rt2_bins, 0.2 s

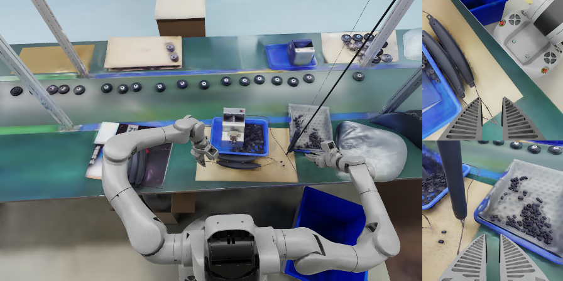R 501 -493 71, 57 22 -79, 34 -94 -2, 24. L 468 66 112, -3 -13 -99, -76 65 -6, 39. Camera -95 39 1341, 49 0 -87, -4 -100 -2

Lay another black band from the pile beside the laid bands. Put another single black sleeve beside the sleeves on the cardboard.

0 135 125 130 127 127 129 200 128 143 129 131 126 118 169
